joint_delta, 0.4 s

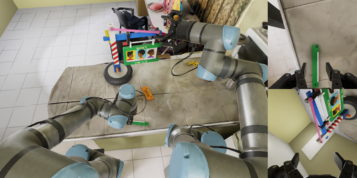R joints 67 -118 124 -150 -29 -259, 467 -108 511, 71 64 -31, -63 36 -69, 87. L joints -114 -79 -143 -48 89 -103, 226 55 60, 1 0 -100, 98 -19 0, 52. Camera -155 49 945, 56 -3 -83, -9 -100 -3

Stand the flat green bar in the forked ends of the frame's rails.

L500422465613500500496
